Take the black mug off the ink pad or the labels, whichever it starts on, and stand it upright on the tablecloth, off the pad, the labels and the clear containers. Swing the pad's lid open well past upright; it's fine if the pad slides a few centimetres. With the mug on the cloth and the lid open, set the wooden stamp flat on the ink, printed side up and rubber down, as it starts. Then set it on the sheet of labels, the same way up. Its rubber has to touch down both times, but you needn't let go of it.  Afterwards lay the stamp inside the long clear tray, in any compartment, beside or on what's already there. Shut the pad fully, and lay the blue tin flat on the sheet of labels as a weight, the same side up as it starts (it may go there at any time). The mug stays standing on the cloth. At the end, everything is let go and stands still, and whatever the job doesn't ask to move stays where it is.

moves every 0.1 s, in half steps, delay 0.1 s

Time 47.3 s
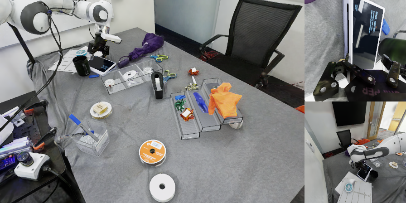C542 R405645510473587459447451431088e376548436

R488482498502496504500
R485476496502496504500
R483466492502496504500
R482456488502496504500
R476442479503496502500
R472432470506496502500
R469430462508498499500
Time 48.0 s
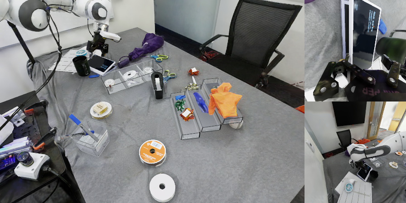C542 R404641510473587459448451430088e376543435

R463432453512498497500
R459438442514500496500
R454442433514500496500
R450448425512502494500
R447452419512502494500
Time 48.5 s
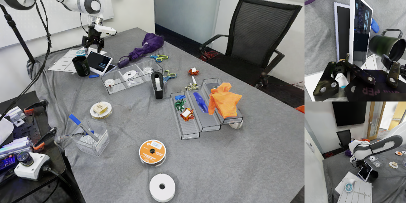C542 R401632507477591464448458426088e375524430

R455466428508502496500
R456472430510504497500
R460478435510504497500
R463480440510504497500
R467482448508504499500
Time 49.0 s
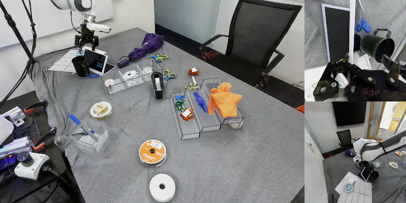C542 R396628500481593468447462424088e372508423

R471484454508504499500
R473486460508504499500
R474488462510506497500
R474488462511506499500
R474486462510506500500
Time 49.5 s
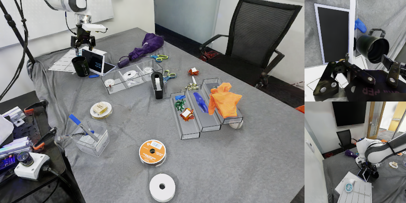C542 R393626496483594470446465423088e370502420

R476486463508504499500
R479486468507504501500
R483488473507504501500
R487490477507504501500
R488492480507506501500
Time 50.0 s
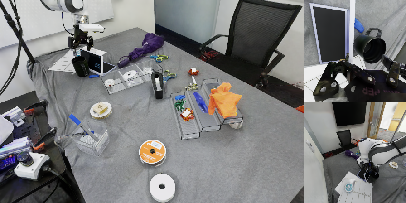C542 R392626493484594471446467422088e368499417

R489492481506506502500
R489492481506506502500
R491492480
R491498480
R489504481
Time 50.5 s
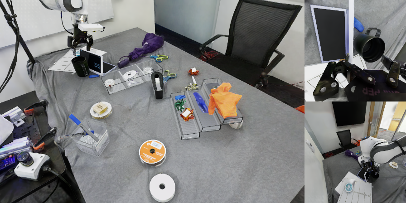C542 R392624493483595475444470423088e368497415

R490508487
R493510492
R498508499
R500504503
R503502505
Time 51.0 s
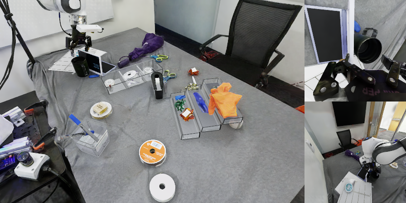C542 R390624490483595474444469423088e367495414

R503502505
R503502505
R503502505
R503502505
R503502505
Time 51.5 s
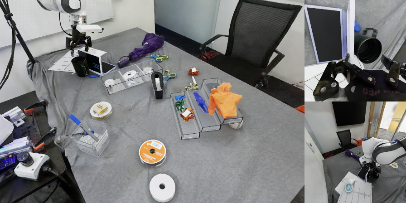C542 R390624490483595474444469423088e367495414

R502502507
R502502507
R502502504
R500504503
hold
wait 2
